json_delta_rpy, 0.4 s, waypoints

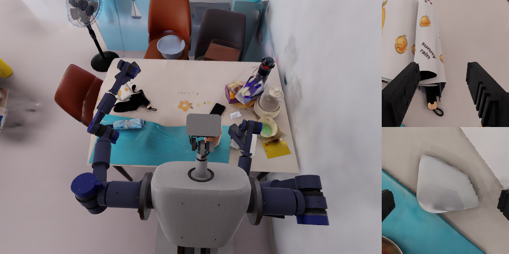R 427 -244 48, 8 -6 -100, -81 -59 -3, 82. L 771 448 242, 47 10 -88, 62 -74 24, 36. Camera -138 28 1286, 48 2 -88, 4 -100 0

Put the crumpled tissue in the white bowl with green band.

{"right": {"position": {"x": 0.8, "y": -0.8, "z": -33.6}, "rotation": {"roll": 0.0, "pitch": 0.5, "yaw": 0.0}, "grip": 0.94}, "left": {"position": {"x": 0.0, "y": 0.1, "z": -0.1}}}
